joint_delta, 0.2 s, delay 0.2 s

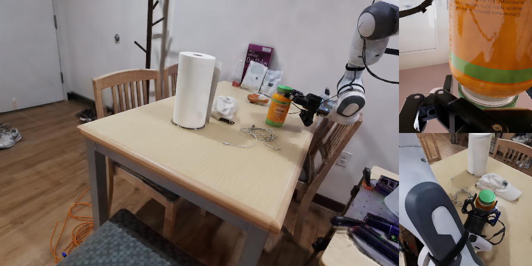R joints -15 46 -34 -121 119 64 -155, 568 -225 169, 81 55 19, -55 83 -3, 88. Camera 137 826 408, 58 -69 -43, -71 -69 14

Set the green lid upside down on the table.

R520480489478515522525500
